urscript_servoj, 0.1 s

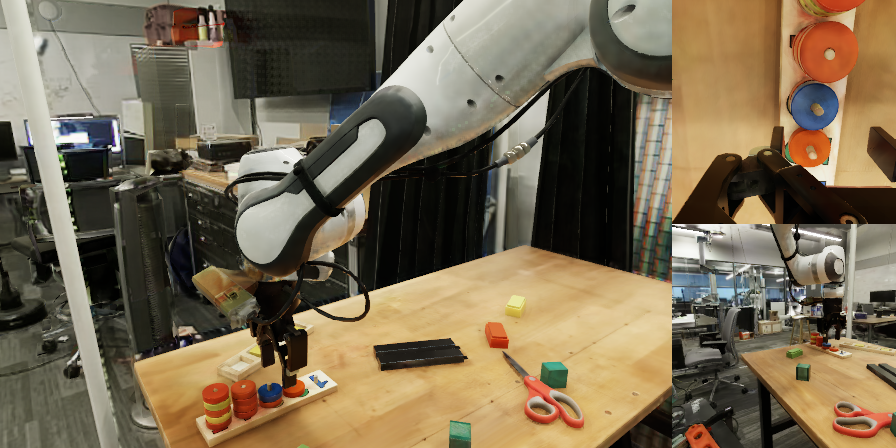R joints 2 24 7 -107 -5 133 110, 635 94 52, 2 0 -100, 99 -15 2, 60. Camera 123 459 447, 70 -67 -25, -70 -71 -2
servoj([0.0318, 0.4202, 0.1282, -1.8728, -0.0938, 2.3201, 1.9242])
rq_move(63)

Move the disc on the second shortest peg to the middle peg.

servoj([0.0128, 0.4080, 0.1217, -1.9028, -0.0892, 2.3191, 1.9063])
